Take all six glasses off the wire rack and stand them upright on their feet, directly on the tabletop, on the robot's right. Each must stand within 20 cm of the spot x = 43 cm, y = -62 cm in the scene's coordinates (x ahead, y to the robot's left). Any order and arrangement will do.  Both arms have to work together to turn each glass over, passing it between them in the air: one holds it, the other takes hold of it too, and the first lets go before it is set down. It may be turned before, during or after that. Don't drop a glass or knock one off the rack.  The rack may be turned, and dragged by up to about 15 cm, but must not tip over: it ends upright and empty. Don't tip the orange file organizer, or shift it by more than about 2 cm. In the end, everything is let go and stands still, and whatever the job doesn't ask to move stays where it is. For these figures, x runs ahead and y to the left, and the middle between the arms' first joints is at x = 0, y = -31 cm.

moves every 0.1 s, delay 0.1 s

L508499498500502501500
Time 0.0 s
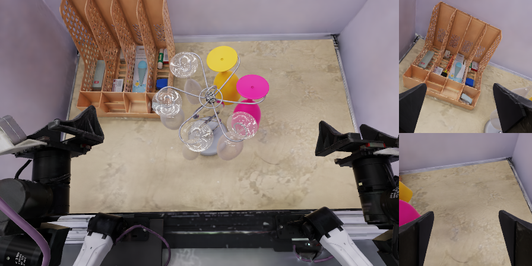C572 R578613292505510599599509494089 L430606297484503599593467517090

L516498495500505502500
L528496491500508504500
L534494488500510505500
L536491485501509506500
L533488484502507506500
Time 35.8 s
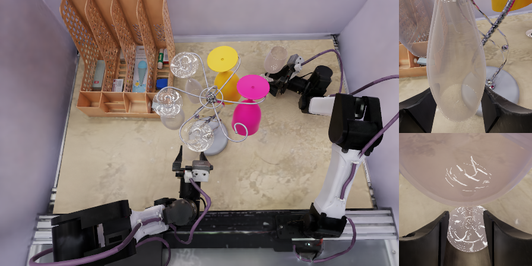C572 R561693371414510550550503586046 L491662293504498600599514496053

R507473498 L507487497497500496490
R514470495503499498500 L506487496498500495490
R522468492503499497500 L505490496498500496490
R529467485505499497500 L499495494499501496490
R532466480507499498500 L494497492499501496490
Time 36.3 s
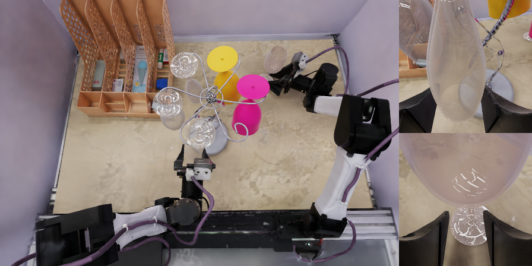C572 R564688369415512551552504586046 L493659293504500600599512496053

R527465475511498499500 L488495489500502495490
R522463474514497499500 L483497486500503496490
R515457475518497498500 L479499490500501496490
R511449477522496497500 L479499495500499496490
R505444480525496496500 L483500503500496497490
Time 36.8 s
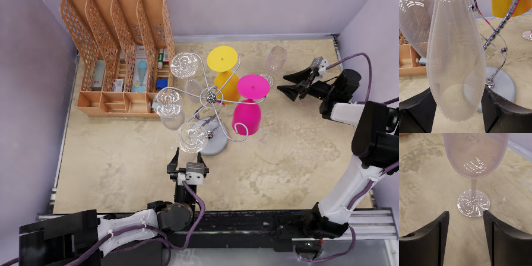C572 R574680360416510554554500584046 L489658290506500600599510494053

R500441482525495495500 L484501509499494497490
R494443484524495493500 L491501516499492498490
R490444485522495492500 L496502521499490499490
R486446487521495491500 L510501523499491498490
R482450488521494491500 L519503523499493498490
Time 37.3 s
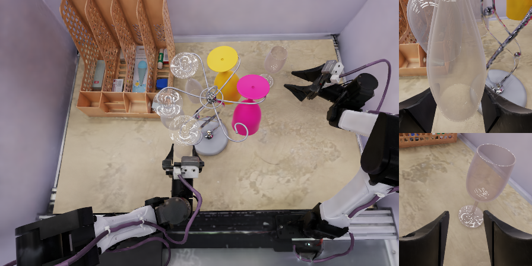C572 R574662353415503553551478583046 L486658295499501600599511501053

R478455489519494491500 L525503515499496497490
R473461488516493491500 L528502508500499495490
R472463488515493491500 L529501497500503494490
R474463489515494491500 L529501489500506494490
R482474493511496493500 L521499487500506494490
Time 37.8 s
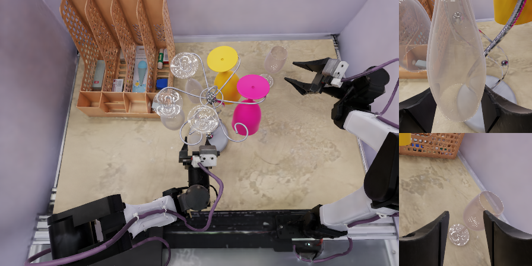C572 R566645349412501548543456579046 L495660300497501600599511503053

R485477495509497494500 L516497483500508495490
R487479496509497495500 L511497482500509495490
R486476497509497495500 L509497480500510496490
R488475499509498496500 L506498482500509496490
R490475500509498496500 L500495484500506496490
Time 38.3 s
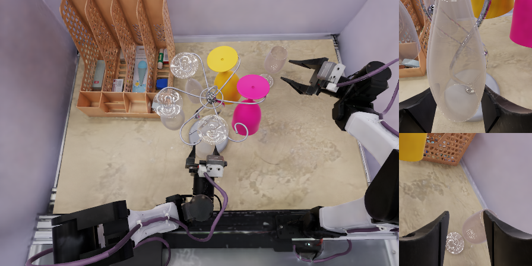C572 R561640345410502544536447577046 L501660294507502600599510493053

R493477502509499497500 L496494485500505496490
R494478502508499497500 L494494485500504496490
R493478502508499498500 L494494486500503496490
R493477502508499498500 L494495487499503496490
R493477502509499498500 L493497488499502497490
